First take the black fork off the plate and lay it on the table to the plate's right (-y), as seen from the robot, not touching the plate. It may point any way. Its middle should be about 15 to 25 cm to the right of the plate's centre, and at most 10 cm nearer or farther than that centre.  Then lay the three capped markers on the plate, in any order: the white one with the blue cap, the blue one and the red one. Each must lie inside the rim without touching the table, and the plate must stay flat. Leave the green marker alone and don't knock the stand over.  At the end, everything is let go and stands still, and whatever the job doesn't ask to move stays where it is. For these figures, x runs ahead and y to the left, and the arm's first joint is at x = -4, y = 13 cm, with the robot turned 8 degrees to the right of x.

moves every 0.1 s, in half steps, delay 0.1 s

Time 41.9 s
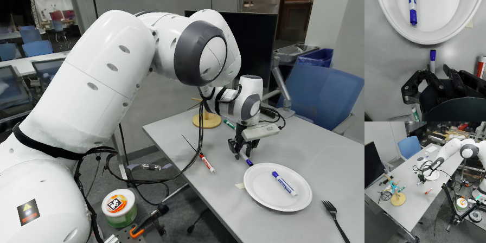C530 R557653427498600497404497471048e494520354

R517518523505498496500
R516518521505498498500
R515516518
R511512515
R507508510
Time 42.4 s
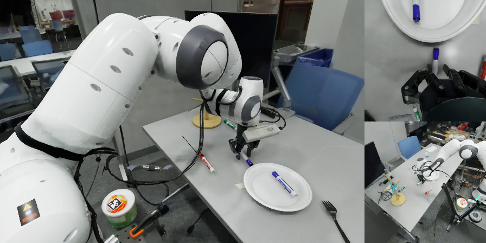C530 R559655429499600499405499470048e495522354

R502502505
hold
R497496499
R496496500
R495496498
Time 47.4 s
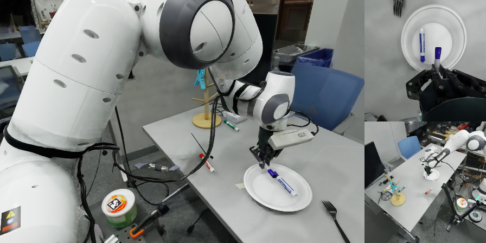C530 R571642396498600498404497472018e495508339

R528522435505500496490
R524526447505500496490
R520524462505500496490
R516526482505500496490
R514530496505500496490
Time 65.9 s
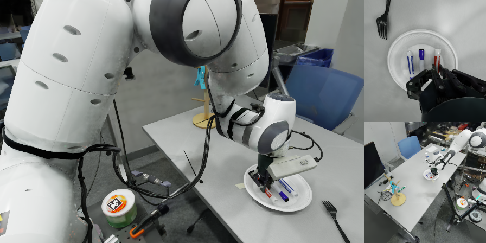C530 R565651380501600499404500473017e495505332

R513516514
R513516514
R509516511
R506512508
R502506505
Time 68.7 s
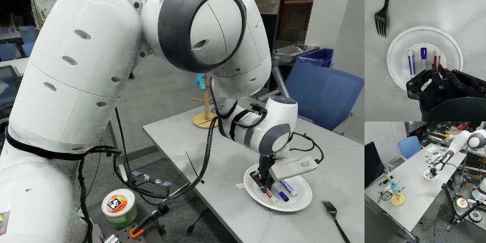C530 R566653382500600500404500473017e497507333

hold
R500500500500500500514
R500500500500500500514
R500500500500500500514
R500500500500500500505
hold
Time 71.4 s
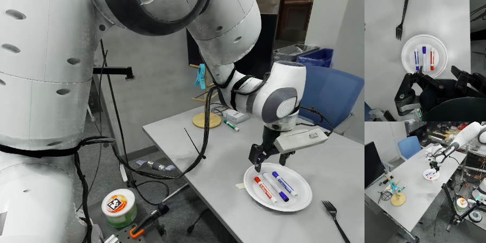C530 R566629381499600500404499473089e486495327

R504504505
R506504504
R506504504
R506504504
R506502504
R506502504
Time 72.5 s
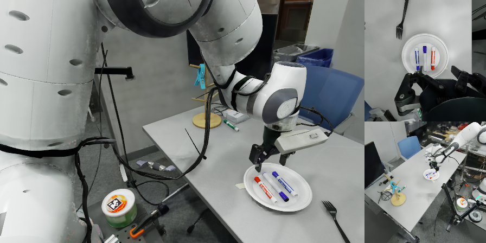C530 R566630382500600500404500473089e486495327

hold
hold
hold
hold
hold
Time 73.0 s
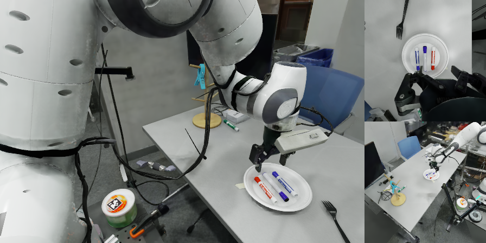C530 R566630382500600500404500473089e486495327

hold
hold
hold
hold
hold
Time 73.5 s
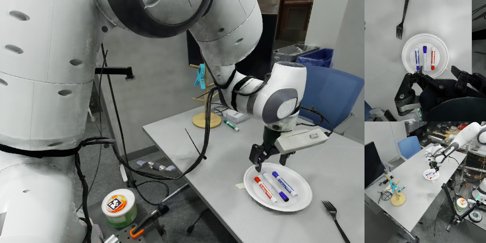C530 R566630382500600500404500473089e486495327

hold
hold
hold
hold
hold
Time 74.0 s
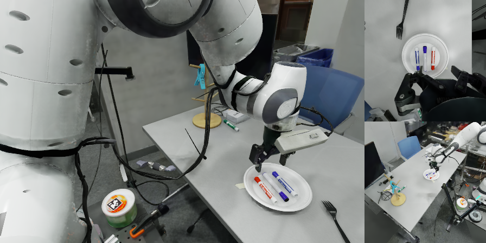C530 R566630382500600500404500473089e486495327

done
